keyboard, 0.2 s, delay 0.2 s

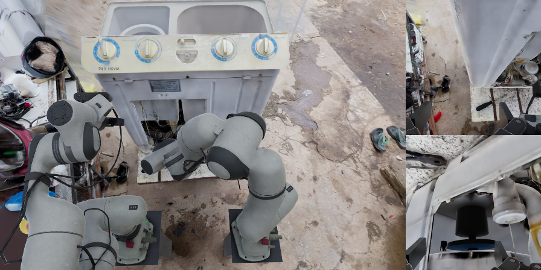R -75 1107 593, 42 60 68, -82 -8 57, 88. L -378 818 515, -1 88 48, 100 0 1, 88. Camera 1361, 0 87 49, 100 0 0

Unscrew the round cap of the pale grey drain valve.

R> a14 f12 w11 i5 q8 l3
